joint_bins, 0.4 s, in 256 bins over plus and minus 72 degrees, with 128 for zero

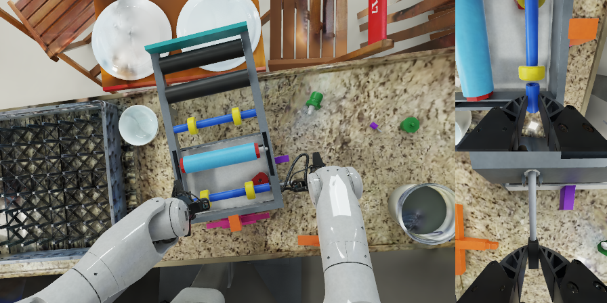R joints -127 63 85 -98 54 -9 44, 402 -348 92, 0 0 -100, 98 20 1, 16. L joints 121 93 -124 -110 -119 36 -26, 324 18 125, 0 -1 -100, -98 -21 0, 22. Camera 476 -204 1101, 0 12 -99, 1 -99 -12

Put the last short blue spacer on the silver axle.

128 128 128 129 128 127 128 0 130 131 127 131 126 128 128 0
